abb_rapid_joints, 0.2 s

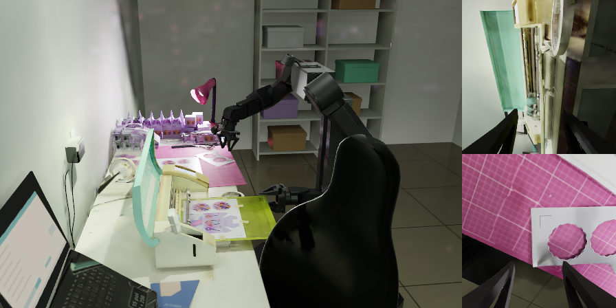R joints -22 57 47 -115 -54 -13 76, 330 -272 83, 15 8 -98, 55 -84 1, 54. L joints -36 -15 -10 97 -85 31 -13, 232 226 37, 100 -1 0, 0 2 -100, 50. Camera 502 1789 805, -9 -94 -34, -100 9 0
T_ROB_R: MoveAbsJ [-22.0,57.4,46.6,-115.1,-54.5,-12.8,76.0], vmax, fine, tool0;
T_ROB_R: g_MoveTo 53.6;
T_ROB_L: MoveAbsJ [-36.3,-14.8,-9.8,97.0,-84.6,31.0,-12.6], vmax, fine, tool0;
T_ROB_L: g_MoveTo 49.8;

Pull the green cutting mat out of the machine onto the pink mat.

T_ROB_R: MoveAbsJ [-22.0,57.8,47.1,-115.2,-54.8,-12.9,75.2], vmax, fine, tool0;
T_ROB_R: g_MoveTo 55.0;
T_ROB_L: MoveAbsJ [-36.2,-14.4,-10.0,97.4,-83.6,30.5,-12.5], vmax, fine, tool0;
T_ROB_L: g_MoveTo 50.2;
